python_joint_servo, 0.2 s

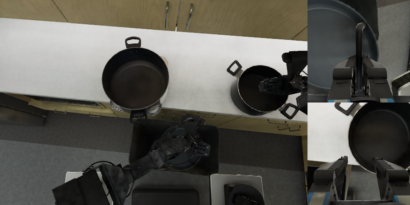R joints -20 8 16 16 44 -32, 432 -420 269, 39 2 -92, 1 -100 -2, 43. L joints -63 22 17 -19 33 -33, 183 -133 169, -3 -36 -93, -23 -90 36, 9. Camera 181 12 970, 25 3 -97, 1 -100 -3
right.servo_j([-0.351, 0.140, 0.276, 0.273, 0.771, -0.557])
right.gripper.move(0.043)
left.servo_j([-1.099, 0.389, 0.291, -0.326, 0.581, -0.568])
left.gripper.move(0.009)

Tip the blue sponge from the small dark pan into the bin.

right.gripper.move(0.042)
left.servo_j([-1.142, 0.391, 0.063, -0.006, 0.817, -0.847])
left.gripper.move(0.000)
